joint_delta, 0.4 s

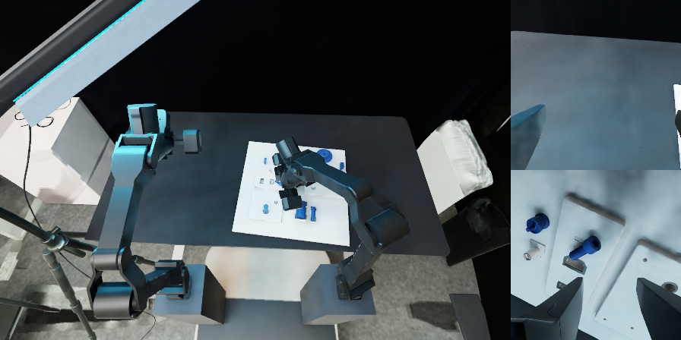R joints 27 97 61 -34 -7 106, 318 -59 56, 25 28 -93, -93 -18 -31, 36. L joints 0 69 74 -44 0 0, 352 252 284, 78 0 -63, 0 -100 0, 86. Camera -134 4 867, 54 2 -84, 0 -100 -2

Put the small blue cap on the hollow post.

R470508490535465722501
